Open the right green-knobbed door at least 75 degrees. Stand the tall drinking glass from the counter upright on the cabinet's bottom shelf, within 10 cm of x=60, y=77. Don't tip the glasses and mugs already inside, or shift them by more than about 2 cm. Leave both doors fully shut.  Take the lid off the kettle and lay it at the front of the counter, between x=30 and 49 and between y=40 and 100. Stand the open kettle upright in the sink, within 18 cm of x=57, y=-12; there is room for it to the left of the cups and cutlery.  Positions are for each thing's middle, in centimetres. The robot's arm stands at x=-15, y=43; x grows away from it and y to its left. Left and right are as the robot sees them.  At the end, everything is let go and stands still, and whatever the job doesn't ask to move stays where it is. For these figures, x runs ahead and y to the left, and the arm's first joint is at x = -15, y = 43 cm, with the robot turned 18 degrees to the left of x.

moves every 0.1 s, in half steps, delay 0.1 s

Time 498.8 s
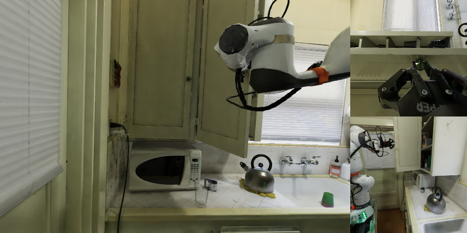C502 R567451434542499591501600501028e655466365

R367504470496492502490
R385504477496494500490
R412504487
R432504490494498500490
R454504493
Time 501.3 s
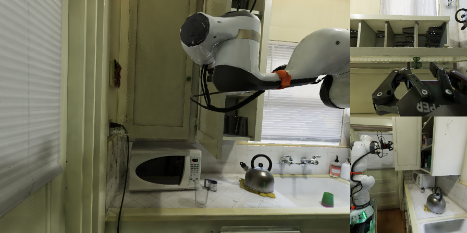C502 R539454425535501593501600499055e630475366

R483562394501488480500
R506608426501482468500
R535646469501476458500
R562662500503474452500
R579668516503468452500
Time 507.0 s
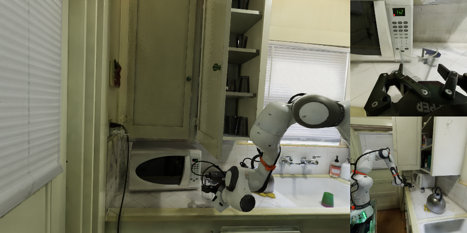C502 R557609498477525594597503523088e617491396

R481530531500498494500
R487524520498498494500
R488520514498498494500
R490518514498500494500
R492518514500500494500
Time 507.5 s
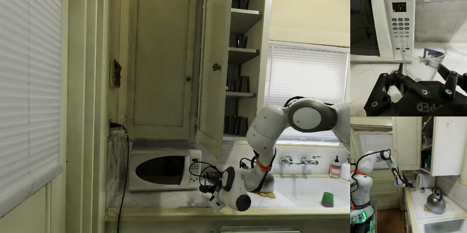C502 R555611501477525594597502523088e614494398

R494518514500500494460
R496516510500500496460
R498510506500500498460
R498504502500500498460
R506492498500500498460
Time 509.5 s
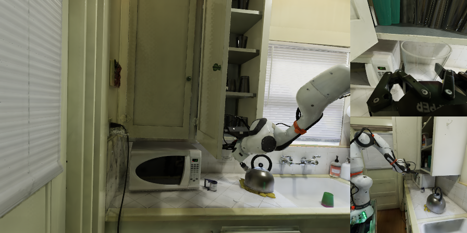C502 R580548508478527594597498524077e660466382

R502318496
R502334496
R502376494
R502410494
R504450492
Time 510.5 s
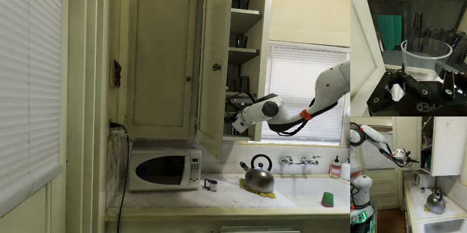C502 R579514509477526594597498524077e673465375

R506490490
R506492492
R506496494
R506502496
R506506496
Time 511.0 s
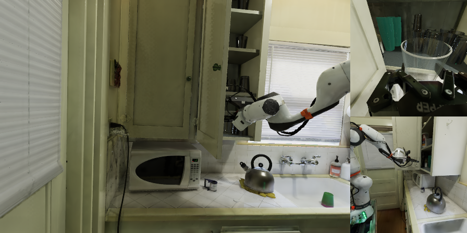C502 R579512508477526594597500524077e674465375

R504506498
R502504498
hold
hold
hold
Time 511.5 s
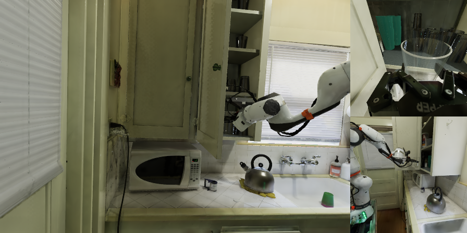C502 R579513507477527594597500524077e675465374

hold
R497500518
R491502534
R478504573
R465506611
R450510642
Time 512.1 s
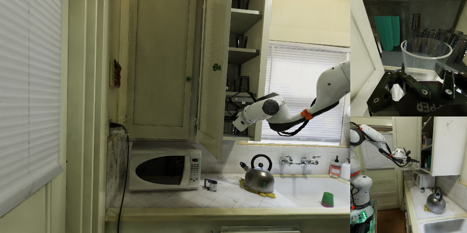C502 R580513511479526594598500522077e672465376

R439516658
R431518666
R425520666
R425524658
R427528650502494502490
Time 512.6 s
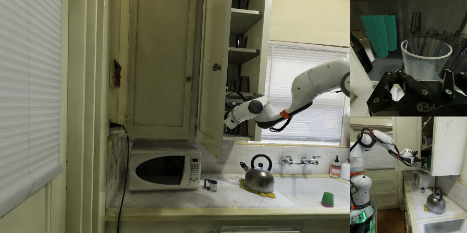C502 R576514534480527594598499521077e654469389

R437532608502494502490
R450534572504492500490
R459530539502492500490
R469522521502492502490
R476514515502494502490
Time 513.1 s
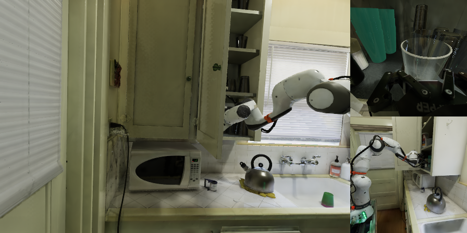C502 R570520549480527594598499521077e641477400

R480512511502494502490
R482512511502494502490
R482512511502494502490
R482510511502494502490
R482510511502494502490
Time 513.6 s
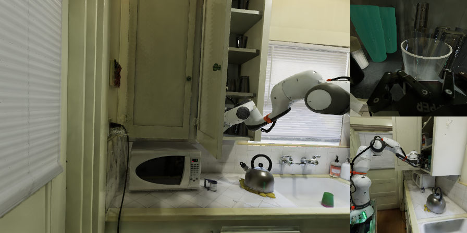C502 R569521549480527594598500521077e640478401

R482508511
R482506511
R482506509
R484506508
R490506506
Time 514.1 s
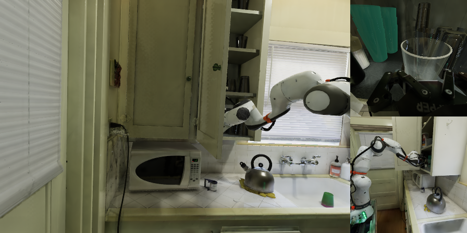C502 R568522550479526594598500522077e639478401

R494506504
R498506502
R500506498
R502506496
R502506496
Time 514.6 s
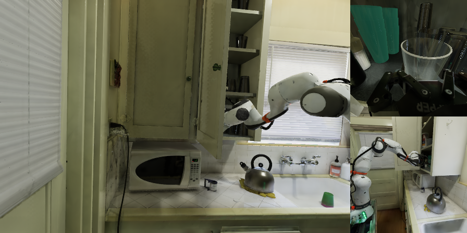C502 R567522551477525594597500524077e638480403

R502506496
R502506496
R502506496
R502506496
R502506496
R502506496
R502506496
R502506496
R502506496
R502506496
R502506496
R502506496
R502506496
R502506496498500498514
R502506496498500498512
R502506496498500498512
R502498498500502500505
R502484492
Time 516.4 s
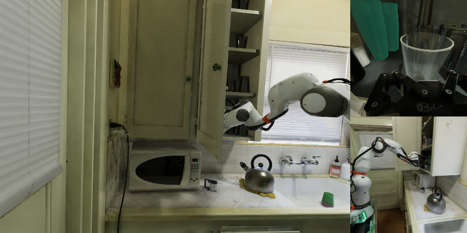C502 R567524550477527594597500524089e638480403

R503478482
R513476454
R524476425
R535468387
R546460355
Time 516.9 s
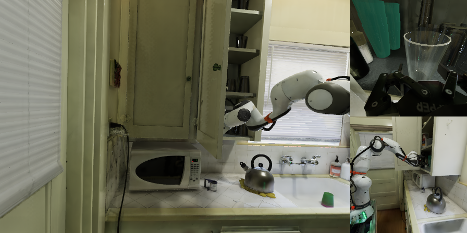C502 R567524544477527593597500524088e641476398

R553456326
R558458310
R560464296502504498480
R560468288504506498480
R559472284504508496465
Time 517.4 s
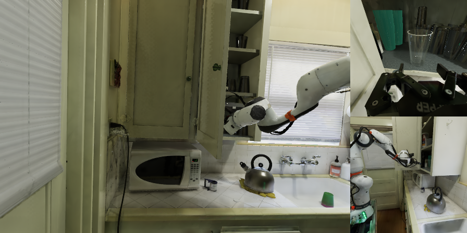C502 R571520519477527594597502523085e660467383

R561474284504510496475
R560474286504512496469
R558474290504514498479
R546472295504518498475
R536472301504520498485
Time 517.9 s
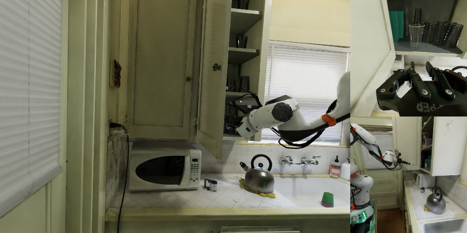C502 R577519476482528594598501518035e689467366

R516472305504524498479
R500474312506526498487
R482476316506528498486
R466478319504530500493
R439478326502534502490
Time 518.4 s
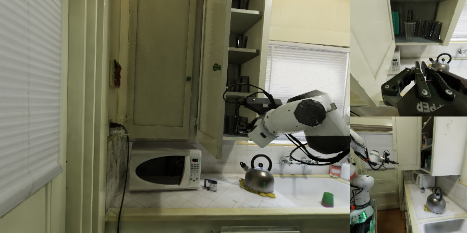C502 R579518437495527596600499505009e696470360

R413480333502536504495
R368486362500540504494
R333494391498544504500
R304504442496546502500
R287512480494548502500
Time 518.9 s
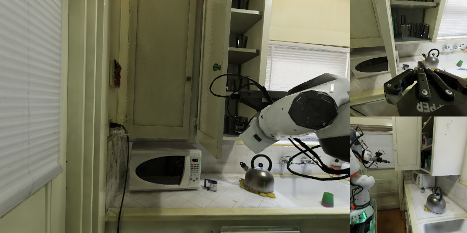C502 R569513410510523597600499490000e676465359

R311518542494546504500
R341514585498542504500
R396510621498534506500
R440500638500526506500
R498488618500520504500
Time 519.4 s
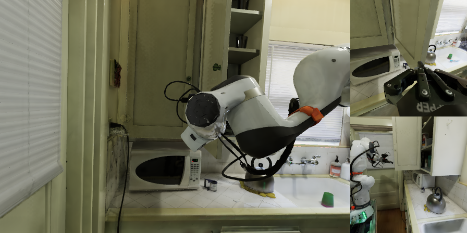C502 R540518417532525591595498468000e633473367

R535480593500512504500
R570478560500508504500
R599478537500506504500
R635482532500506504500
R665484537500508504500
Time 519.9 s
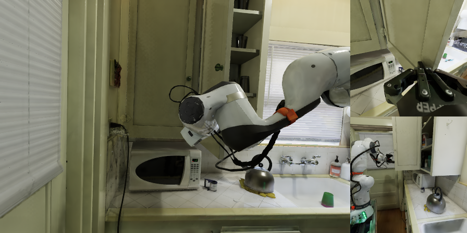C502 R547518432540525588591498459000e634473370

R680486553500510506500
R686486564500512508500
R682488576502510510500
R677490585502510510500
R665492595502506510500
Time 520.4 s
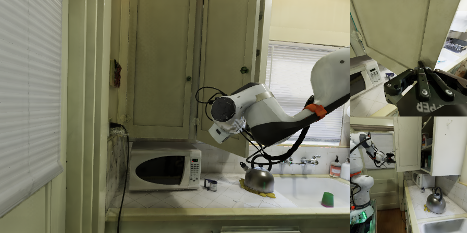C502 R574517440547525585588496453000e654466367

R655492603502504508500
R642486616504498506500
R634482624504494504500
R622480632504490502500
R612480637504490502500
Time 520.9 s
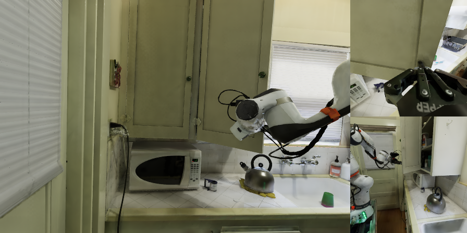C502 R602518459550527582586499449000e675465365

R600478645504486500500
R589476651504482500500
R575474658504476500500
R567474662504472500500
R553472664504470498500
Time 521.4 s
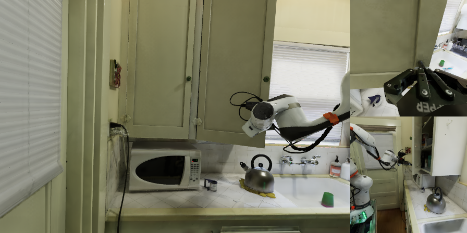C502 R620519486542528586590500456000e687467363

R543470665504470498500
R527466655506474498500
R515464652506476496500
R504464630508482494500
R499466610508486494500
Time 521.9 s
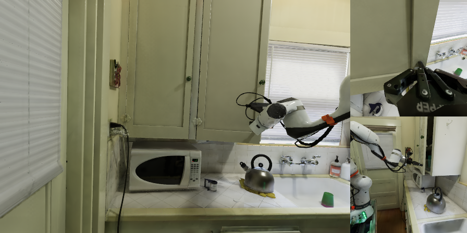C502 R629519511524530592597502474000e689467367

R497466588508492494500
R494466570508496494500
R494466556508498496500
R495468548508500496500
R499468542508500496500
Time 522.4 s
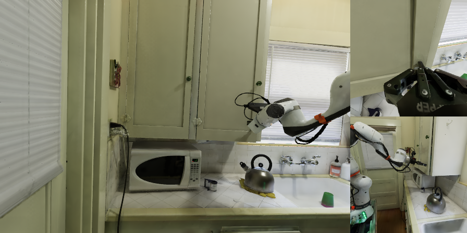C502 R628519523519529594598501480000e683466372

R501470538508500498500
R501470534508500498500
R503470532508500498500
R503468530508500498500
R503468528508500498500
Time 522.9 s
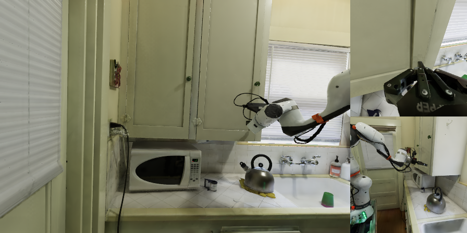C502 R628519524519529594598500480000e681466374

R503468528508500500500
R503470526508500500500
R503474524506500500500
R502484516
R500494510
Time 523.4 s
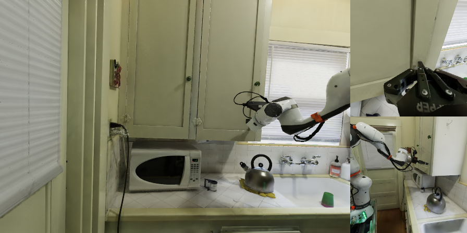C502 R628516527519527594598500481000e680466374

hold
hold
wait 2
R503510476
R509518456498502500500
R523548415496502502514
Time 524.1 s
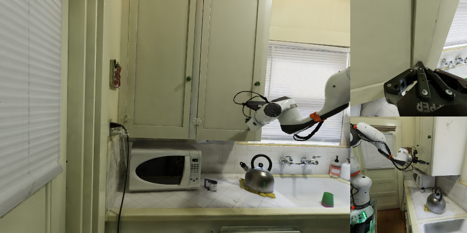C502 R628515528519526595598500480000e679466375

R540574379494504504511
R563614392492504506516
R580644418492504506507
R589664457492504506514
R586676489492506506508
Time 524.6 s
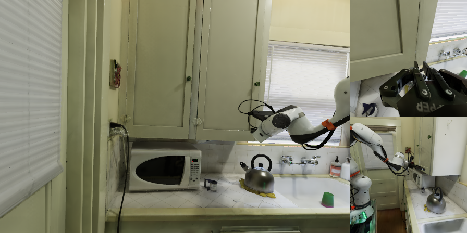C502 R635533517519530593598501479021e684466371

R576682512490504508514
R569684526490504506509
R557672532492504506512
R547658537494502504506
R525616535496502502506
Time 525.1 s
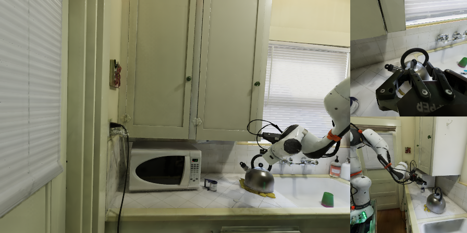C502 R652566519521536591597505476040e674466381

R509584530
R493544522
R486518514
R486500506
R486490502
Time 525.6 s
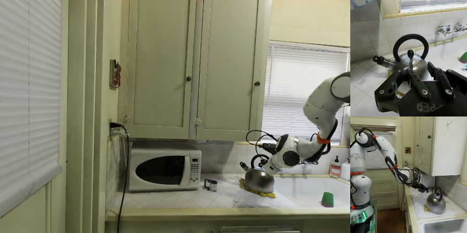C502 R656580523522538590597504475044e658469392

R488488498
R488488496
R490490494
R492492494
R496494494
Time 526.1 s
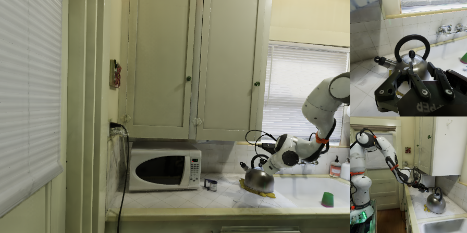C502 R655580523521538590597504475044e657469393

R500494494
R502498494
R502500494
R502502494
R502502496
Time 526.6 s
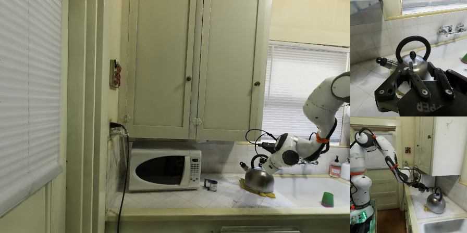C502 R655579523521537590597505476044e658469392

hold
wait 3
R503508522
R505516544502498498500
R508528580504500498500
R513542610506500498500
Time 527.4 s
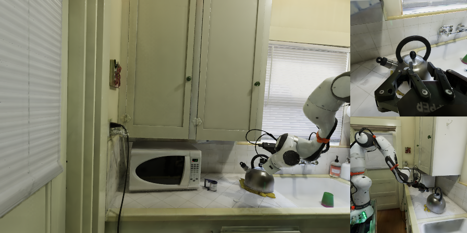C502 R655579523520537591597505476044e658469392

R512558626
R506570632502500498500
R501572614
R497566592498500500500
R496554562
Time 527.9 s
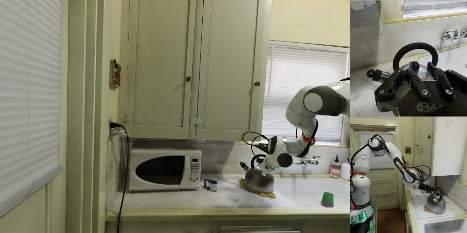C502 R658581540520532593597505477044e645477404

R495542540
R495532526
R495526518
R496524514496500504495
R496524512496500504495
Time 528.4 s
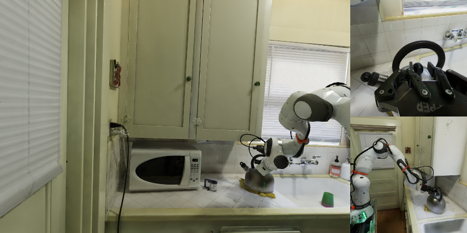C502 R658585546521531593597504477043e640483410

R496522512498500502460
R498516510498500500461e504508516
R496510506500500500465e506504510
R498504504500500500475
R502488498500500500477
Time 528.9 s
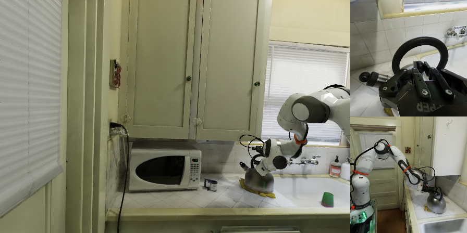C502 R658588549520533592597506477023e640485412

R502470498498500498477
R504460498498500498477
R504450498
R505452482500500496482
R505458466502500496483
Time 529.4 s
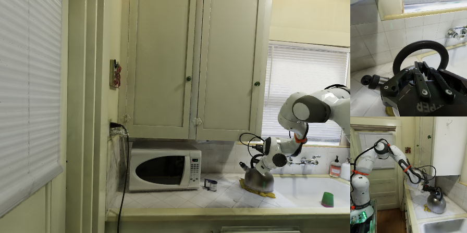C502 R657586550520534592597507477017e641484412

R502460428502500496483
R501462392
R495460348502502494490
R494458314502504494490
R492482292502506494490
